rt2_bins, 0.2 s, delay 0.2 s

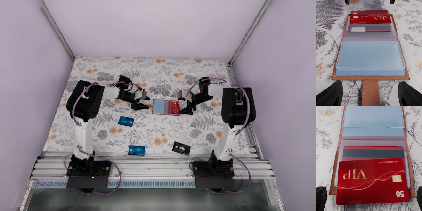R 352 -161 39, 2 73 -68, 100 -3 -1, 92. L 365 33 37, -6 -89 -45, -100 6 1, 58. Camera -110 4 850, 49 -4 -87, 0 -100 4

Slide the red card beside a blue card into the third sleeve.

0 127 127 124 128 128 128 0 128 128 128 128 128 128 97
